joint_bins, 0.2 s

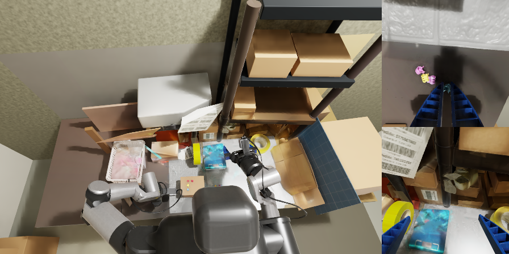R joints -6 -18 -2 -140 162 -80 97, 442 -202 289, 82 16 -55, 18 -98 -3, 102. L joints -60 63 -96 -109 -124 -53 -79, 258 237 19, -1 0 -100, -99 -11 1, 10. Camera 12 51 1300, 49 -3 -87, -7 -100 -1

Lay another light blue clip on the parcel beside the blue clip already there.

128 128 128 128 128 128 128 255 116 130 134 110 135 111 118 6
